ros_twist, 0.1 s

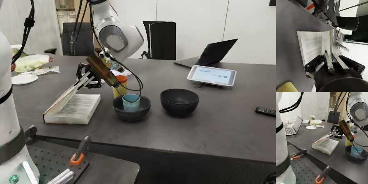R 443 100 139, -20 74 -64, -16 62 77, 17. Camera -239 -417 459, 86 31 -40, 34 -94 0

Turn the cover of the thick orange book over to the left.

twist: {linear: {x: 0.000, y: 0.000, z: 0.000}, angular: {x: 0.00, y: 0.00, z: 0.00}}
gripper: {position: 0.000}
